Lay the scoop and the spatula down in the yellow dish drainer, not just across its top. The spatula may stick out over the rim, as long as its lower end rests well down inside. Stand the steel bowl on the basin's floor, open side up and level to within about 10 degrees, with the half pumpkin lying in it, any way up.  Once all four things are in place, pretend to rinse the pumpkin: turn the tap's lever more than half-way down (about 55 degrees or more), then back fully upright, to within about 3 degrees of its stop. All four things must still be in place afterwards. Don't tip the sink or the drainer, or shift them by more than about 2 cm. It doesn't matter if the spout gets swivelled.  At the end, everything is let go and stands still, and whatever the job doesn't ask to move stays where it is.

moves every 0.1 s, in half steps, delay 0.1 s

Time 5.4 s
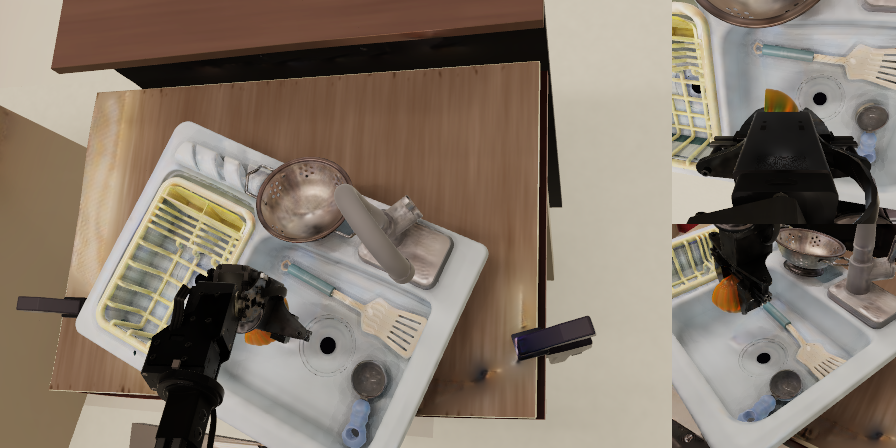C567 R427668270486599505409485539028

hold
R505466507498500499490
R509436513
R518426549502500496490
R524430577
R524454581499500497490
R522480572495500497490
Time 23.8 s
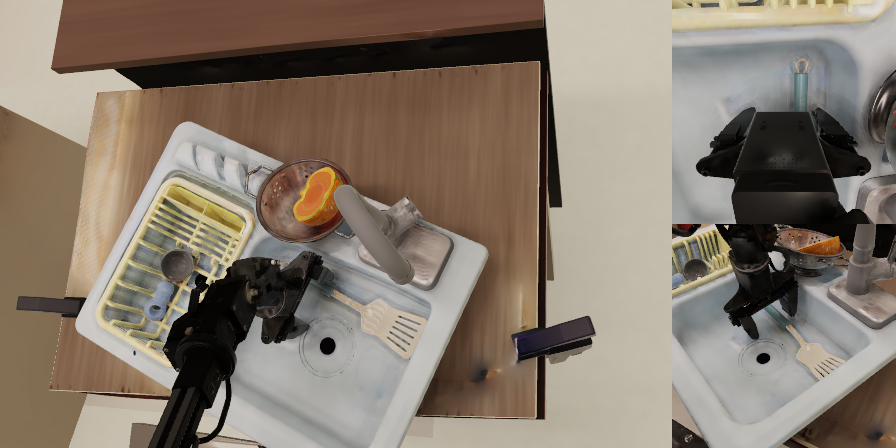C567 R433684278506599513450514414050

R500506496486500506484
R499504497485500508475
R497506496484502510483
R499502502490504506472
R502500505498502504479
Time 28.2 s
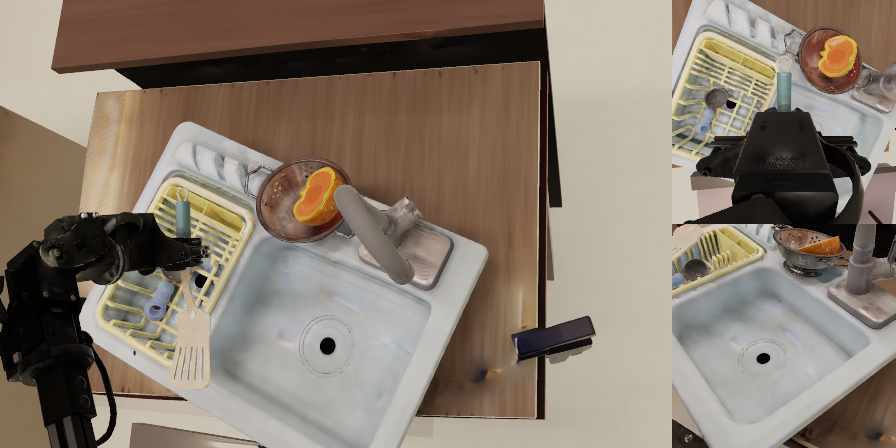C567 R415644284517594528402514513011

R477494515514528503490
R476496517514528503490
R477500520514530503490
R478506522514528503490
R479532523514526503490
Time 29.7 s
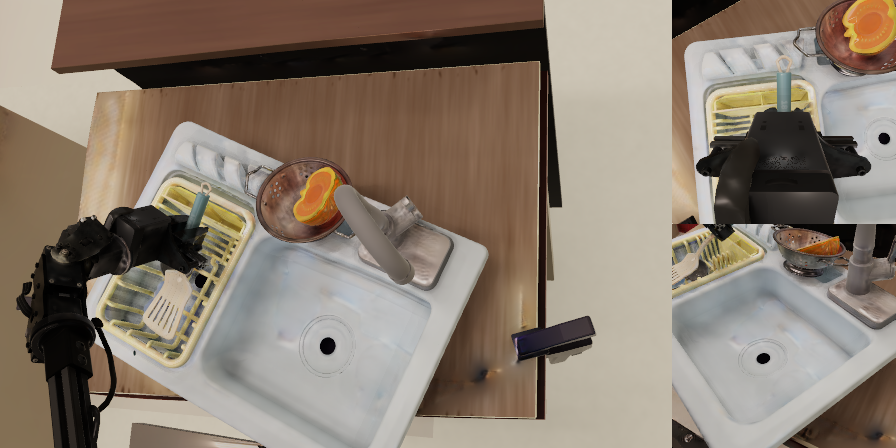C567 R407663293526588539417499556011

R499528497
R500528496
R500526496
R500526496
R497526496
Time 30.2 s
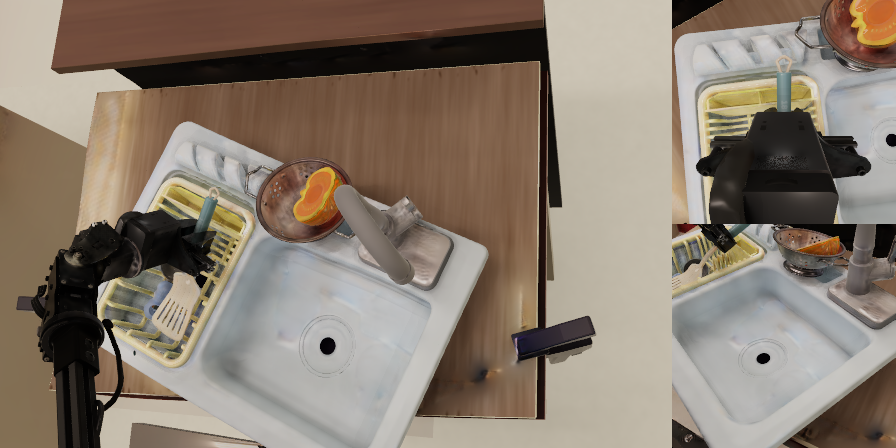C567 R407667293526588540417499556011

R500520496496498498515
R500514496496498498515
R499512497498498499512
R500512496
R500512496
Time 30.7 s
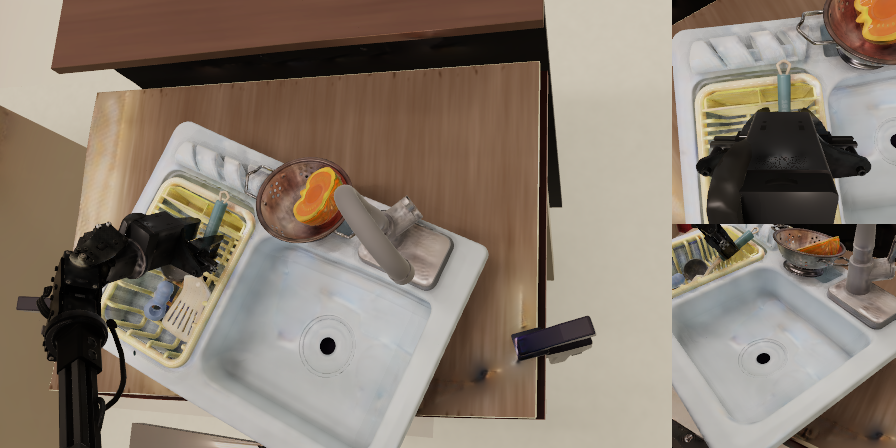C567 R407669293525588540417499556025

R500510496
R499508497
R501504498
hold
hold
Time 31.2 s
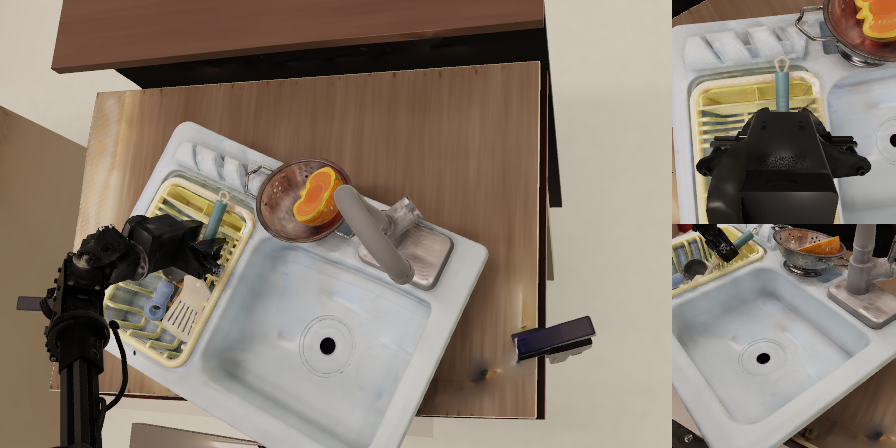C567 R407670293526588539417500556025

hold
R499480497488490496505
R501460494478480495505
R508456497474478498500
R514458507478478500500
R527464513477480502500
R529468514477480502500
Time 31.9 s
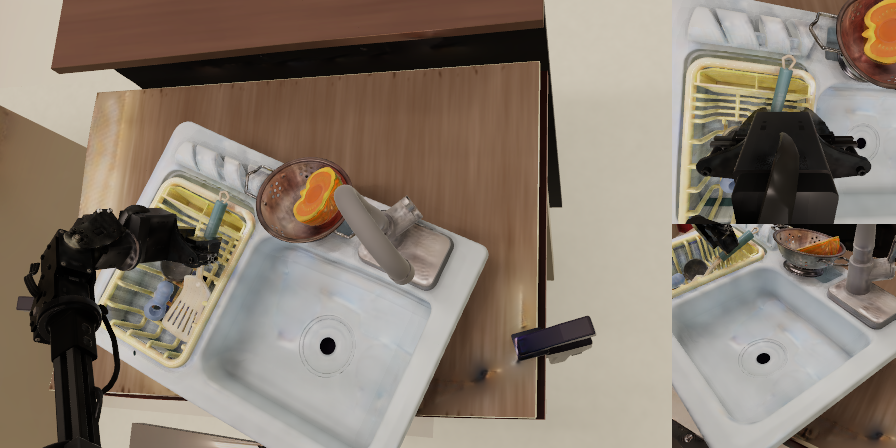C567 R409664291524594522407516532029

R531472513477480502500
R531474513476478504500
R533478514476478504500
R535484515475478505500
R533486514475478505500
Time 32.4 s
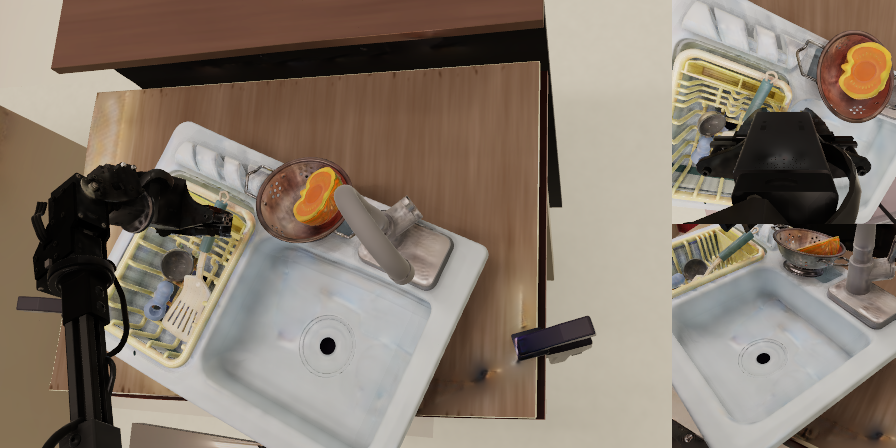C567 R416658293520598506402520506029

R535486515477478506500
R521492511486488506500
R520494510488492505500
R521494508486484506500
R522494509486486506500
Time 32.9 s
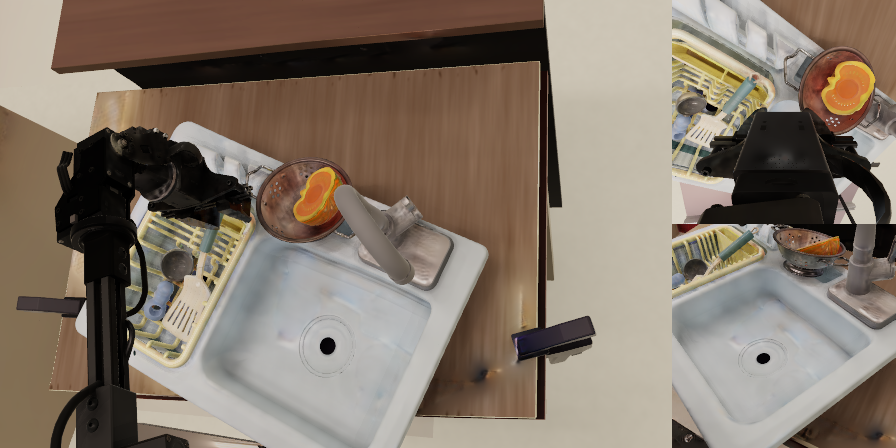C567 R422656295517598493402516487029

R517494506491494504500
R514496507493494505500
R513496506489488508500
R517498506489490508500
R519500507490490506500
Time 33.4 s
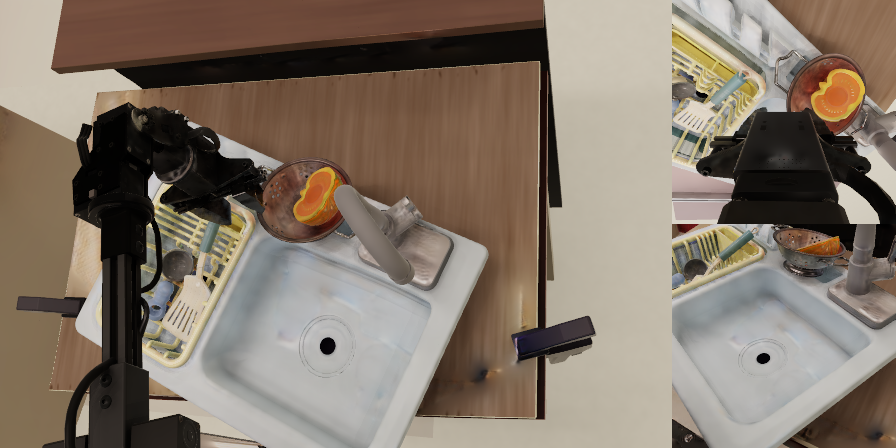C567 R425656296515598485404512476029

R515498505491492504500
R509496504
R504498502
R504496502
R504496502
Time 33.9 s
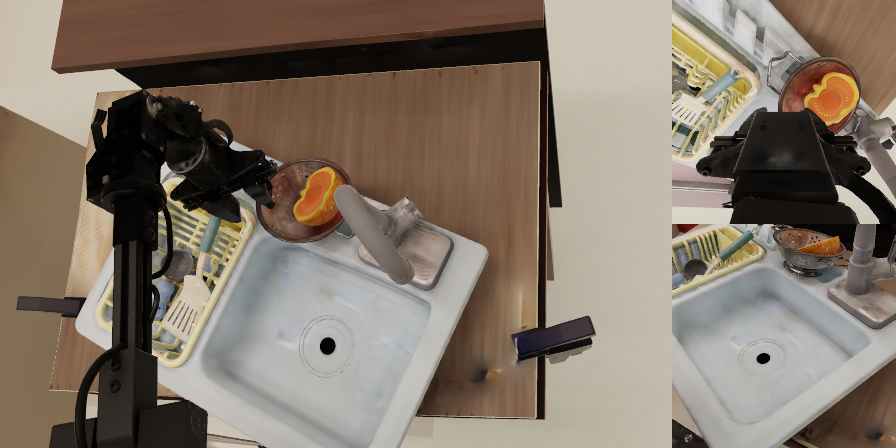C567 R427656297515597482404510473029

R504496502
hold
hold
hold
hold
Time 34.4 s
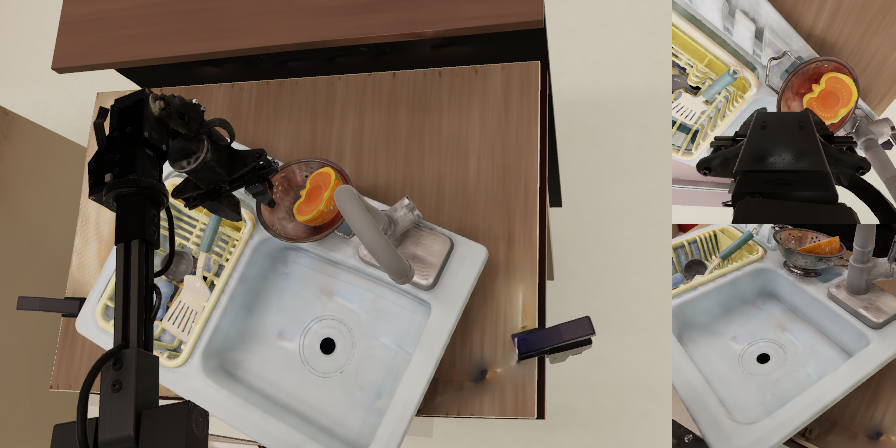C567 R427656297514597482404509473029

R499516497
R499530497
R503536495
R502536492
R501528494
R500522496
R500514496500502500470
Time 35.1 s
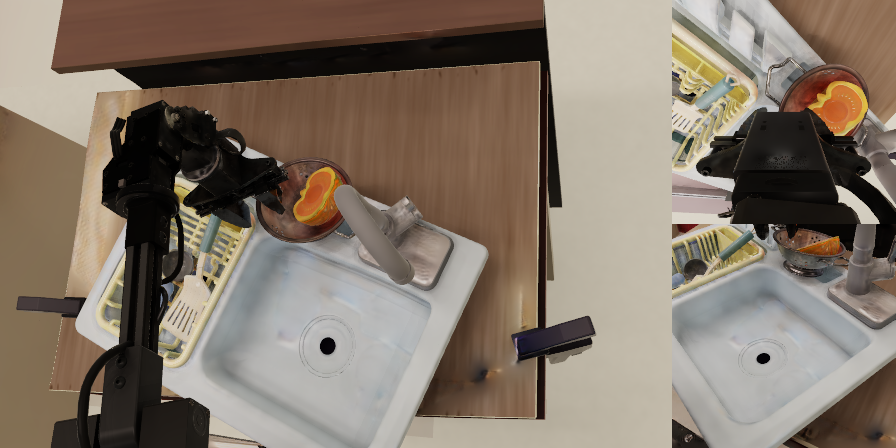C567 R427662297514598483404509472029

R500508496500502500470
R501504498500500500484
R501504498500500500493
R501504498500502500493
R501504498500502500493
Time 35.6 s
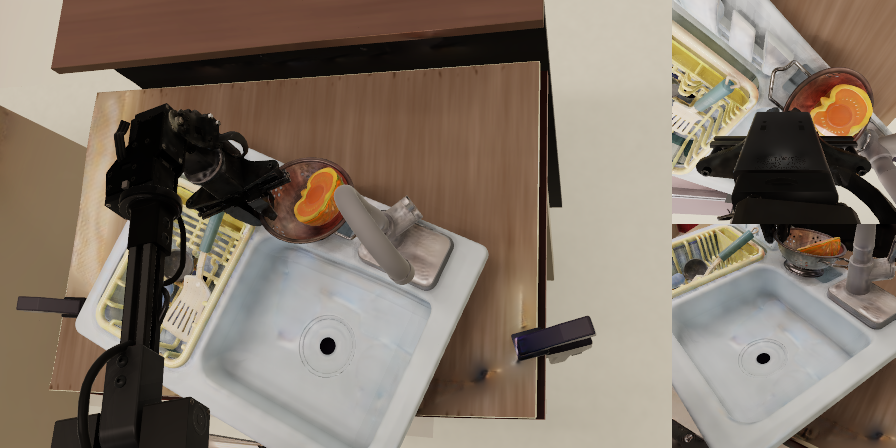C567 R427663297514598483404508472007

R499472502
R497438505
R496452503
R498480508
R499492502
R500492500
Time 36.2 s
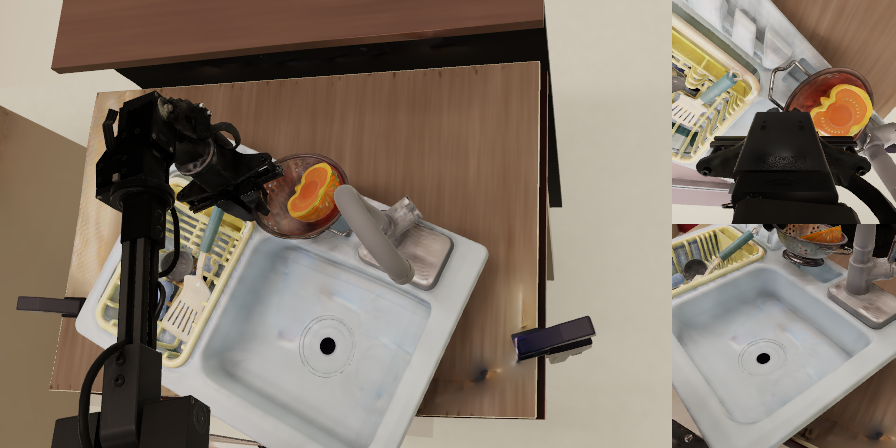C567 R427658297514597480404508473007

R497492501
R497492501
R500492500
R500494500
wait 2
R488496476504500497493
R477496453509500496493
R477502435513500493493
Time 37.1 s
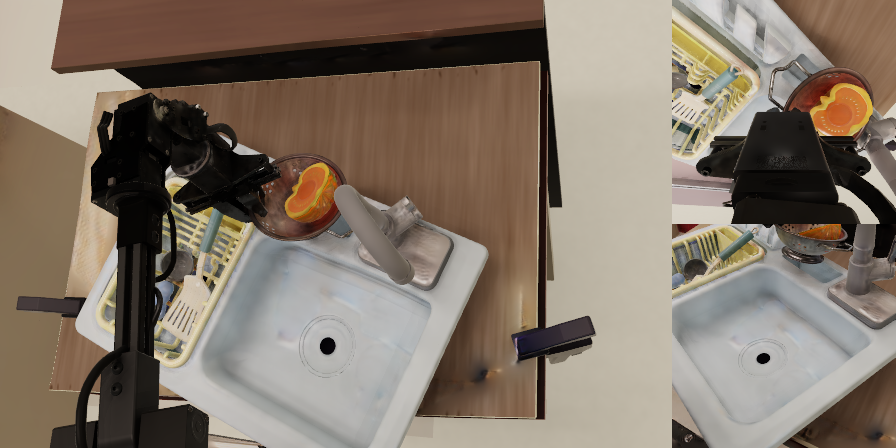C567 R426656293514598483404509475007

R475512429513496493493
R480512434510498494493
R489518436512498495493
R499528435513498493493
R500528437511498492493
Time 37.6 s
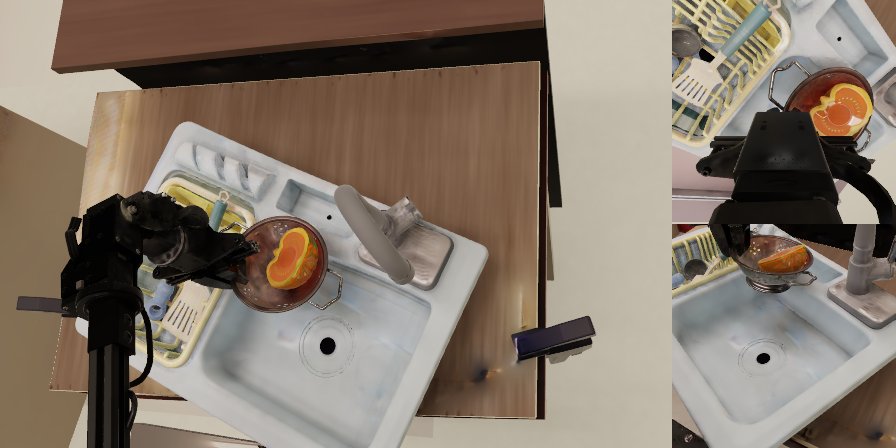C567 R422661277518598493404515476007

R507534441510498494493
R513542446510498494493
R515540452508498493493
R507524468506498496493
R504526484506498496493
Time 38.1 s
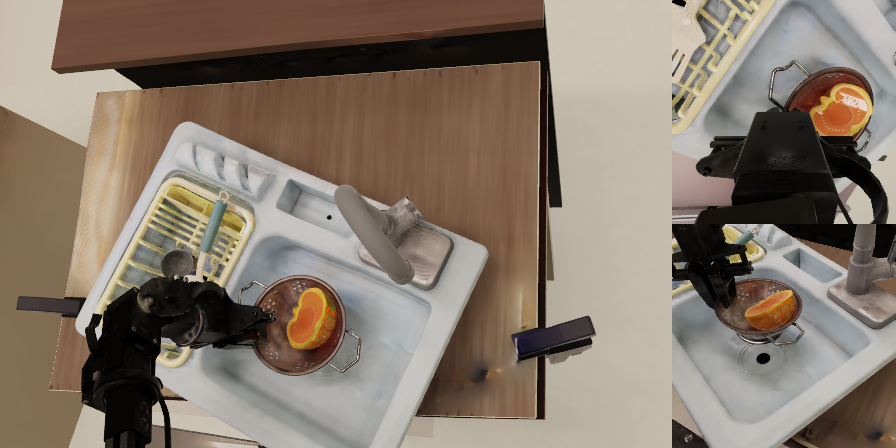C567 R424669265521598500405521477007

R503532490506498496493
R504532488
R503528490502498496493
R502526492
R502522492500498496493
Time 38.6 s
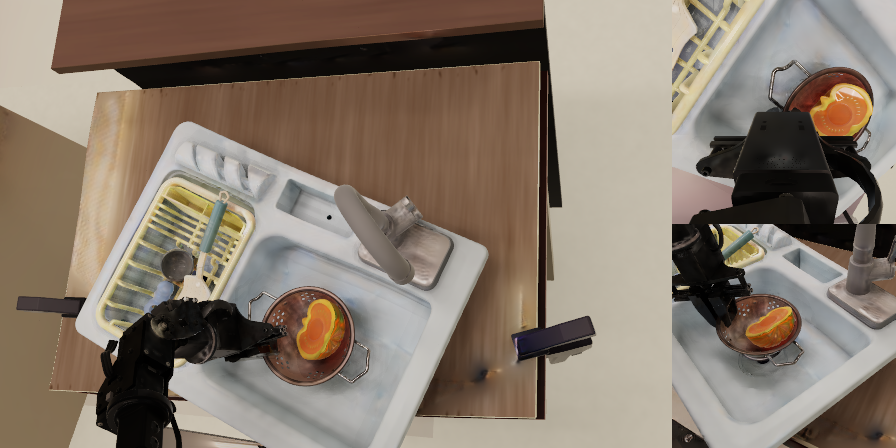C567 R425674264522597506405523479007

R503522495
R502522492500498496493
R502522492
R502520492500498496493
R501514494499498497523
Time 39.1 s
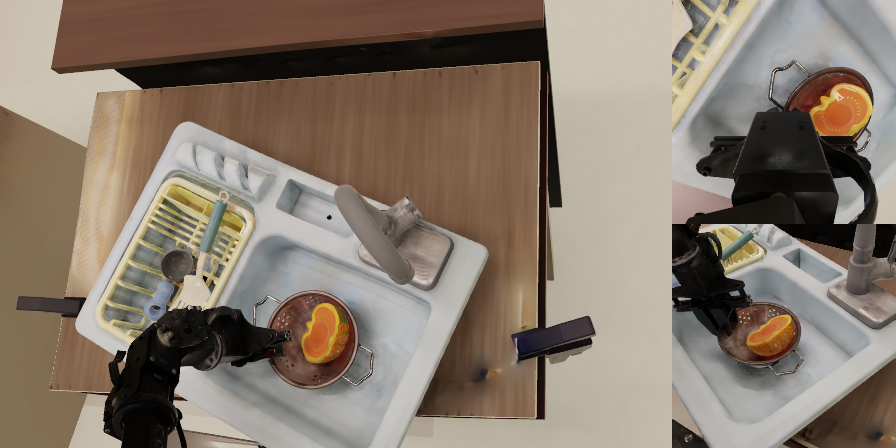C567 R425677264523597509405525480007

R501510494497498496523
R501508494497498496517
R500508496
R501508494
R503508495
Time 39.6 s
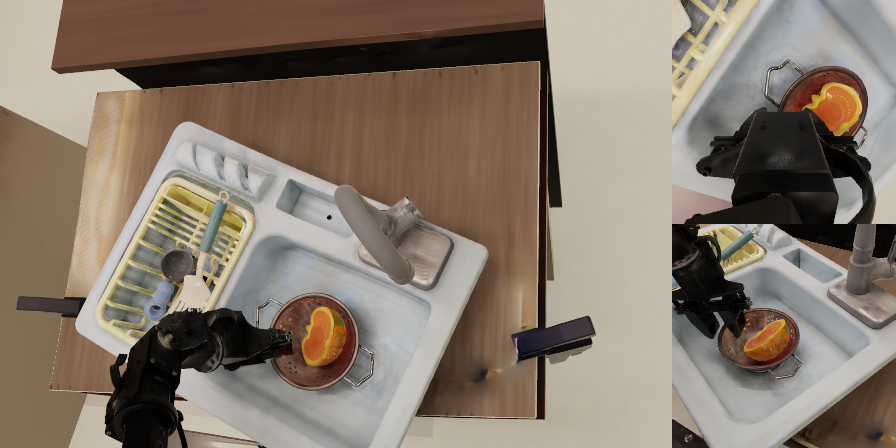C567 R425677263524597509406525479028

R502506496
R499504497
hold
hold
hold
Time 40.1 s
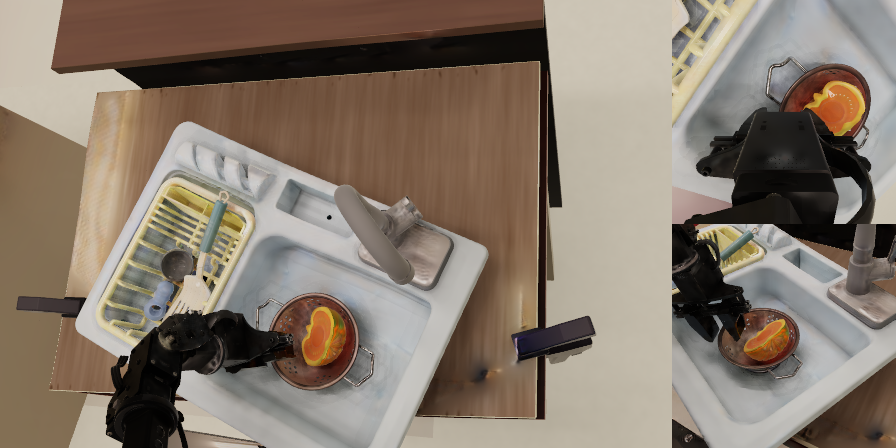C567 R425678263525597508406526478028

hold
R495472497502510510500
R487444494503520521500
R499436497506526528500
R516436504510528530500
R546456503507528526507
R565474504509526522507
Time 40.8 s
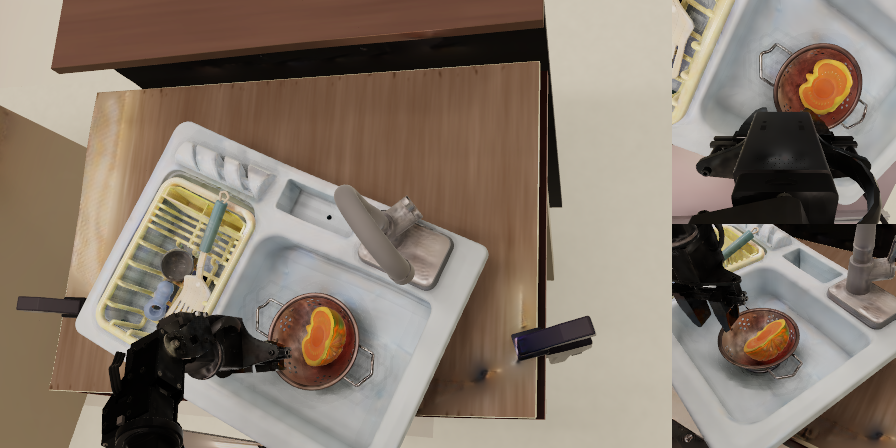C567 R427669261508600505400508496031

R563484500507524517500
R563490500507522517500
R569492501507520517500
R576492500507526517500
R578496497504526518500
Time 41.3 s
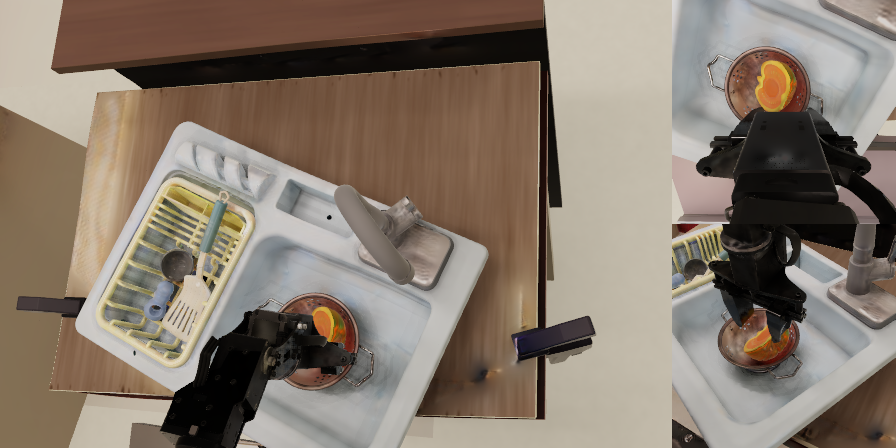C567 R443666261494599510401493513035

R577496498504524518500
R576496500502524519500
R576494505502524519500
R578494510502524519500
R569494510503522517500
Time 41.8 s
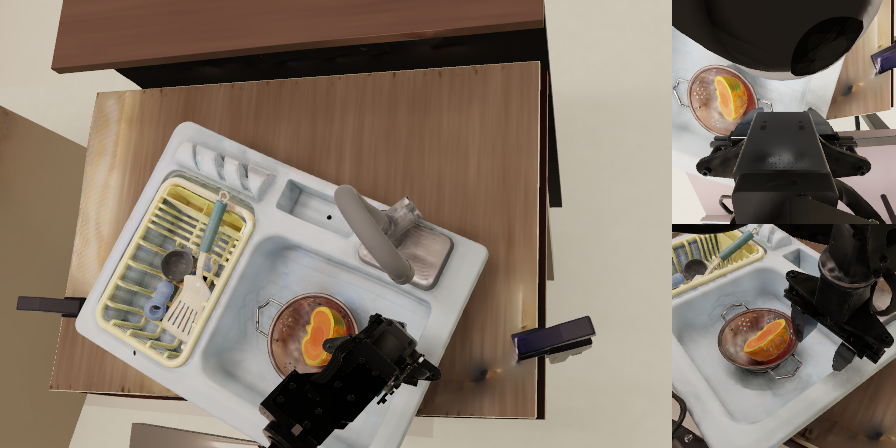C567 R461666261480597513408477530035

R563492521502524519500
R563486534504524520500
R552490530504520515500
R540486540504520515500
R534478557503524517500
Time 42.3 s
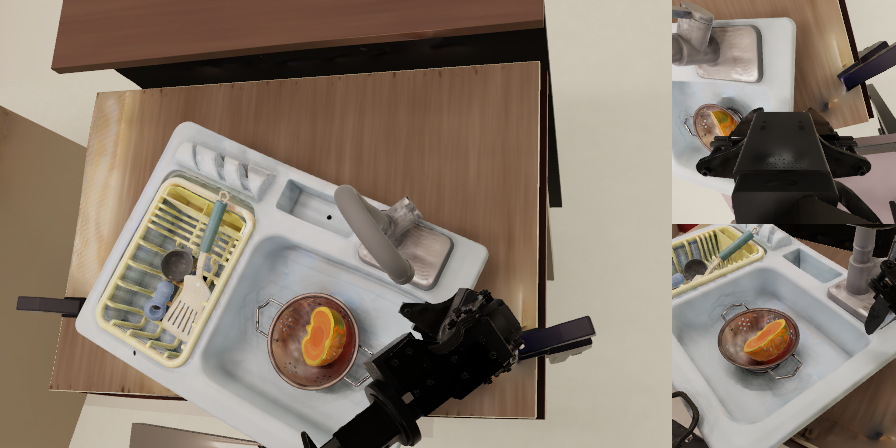C567 R473664268469593519419464545035

R535478560504522515500
R515474559504520515500
R500464563504524518500
R493470550506518514500
R473462545506518514500
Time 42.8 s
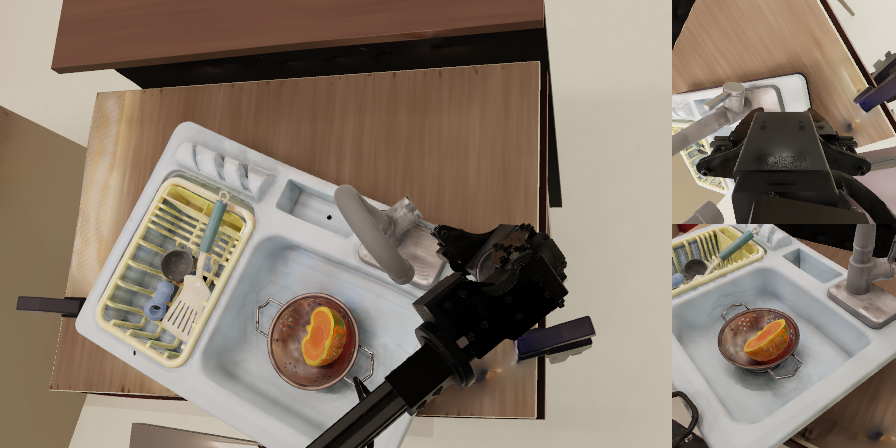C567 R477657282462588529436453560035

R454450551505526521500
R455464545506516514500
R462486530505506507500
R471492521504506504500
R479492516505504503500
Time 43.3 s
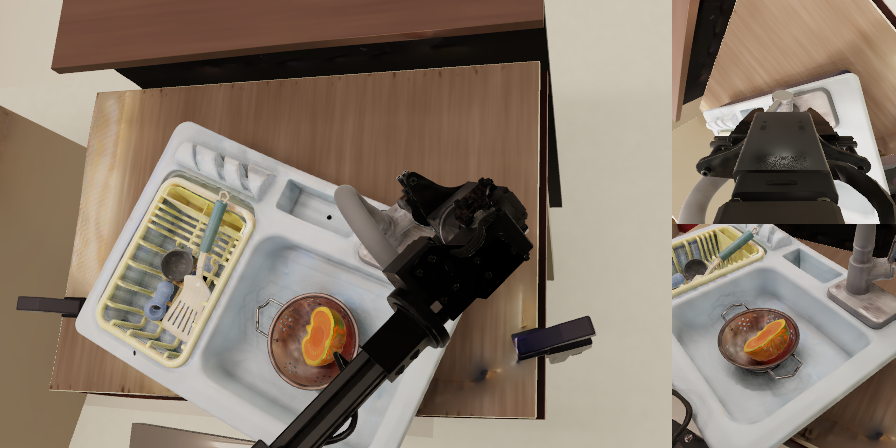C567 R468653291456582535452445568035

R483496512
R487502507
R489504508
R492504507
R492504507
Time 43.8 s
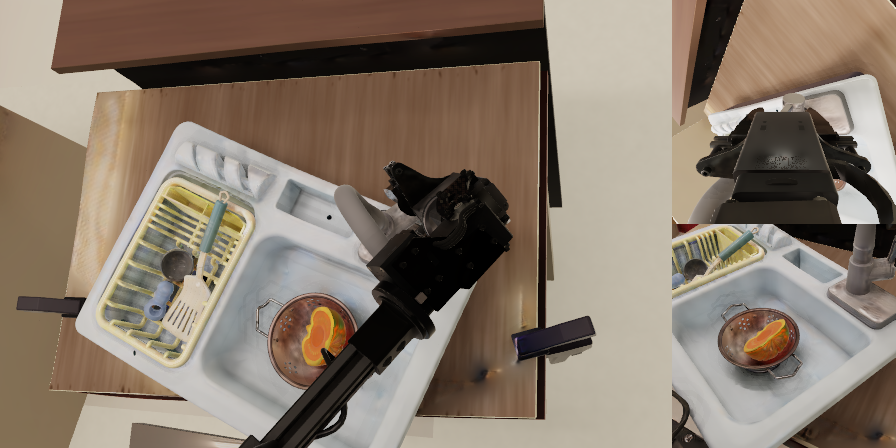C567 R466654293456582537452444568035

R490506506
R491502504
R494498504
R498494504
R499494502
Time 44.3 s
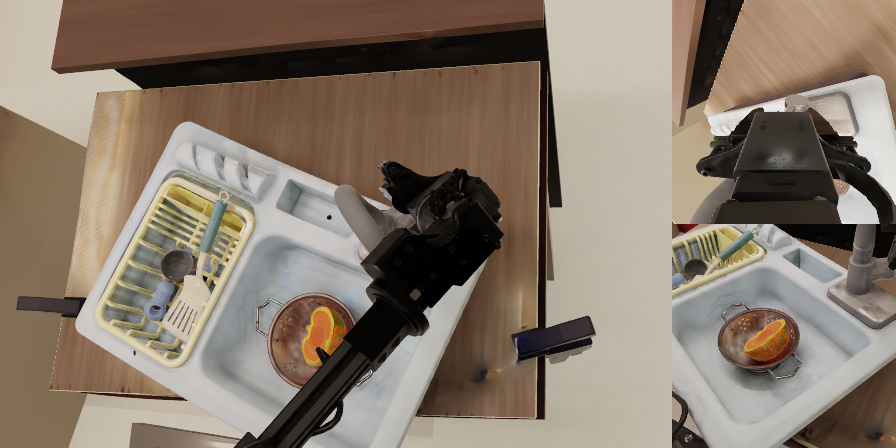C567 R465656294456582537452444568035

R497494501
R497494501
R499496502
hold
R511504487
R521510472500502500500
